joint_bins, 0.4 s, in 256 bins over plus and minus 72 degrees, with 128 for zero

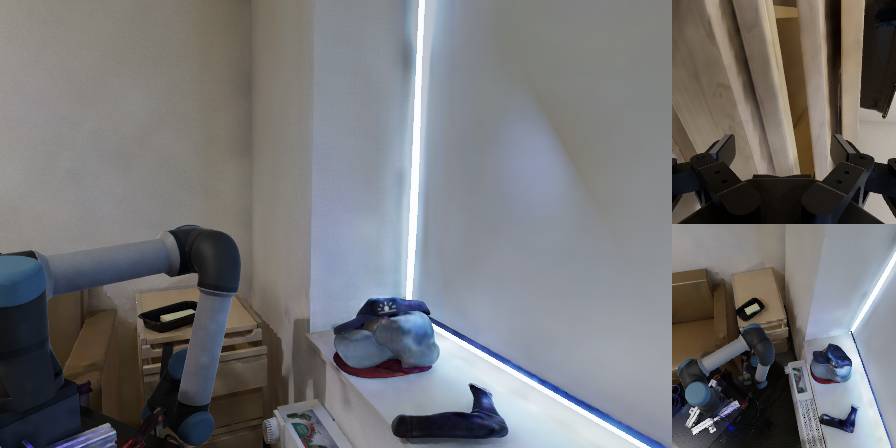R joints -197 -3 107 -248 -40 -116, 584 159 -68, 71 58 -39, 35 19 92, 85. Camera -384 -817 548, 88 45 -13, 45 -89 2

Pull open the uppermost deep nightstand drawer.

138 101 135 189 100 97 255
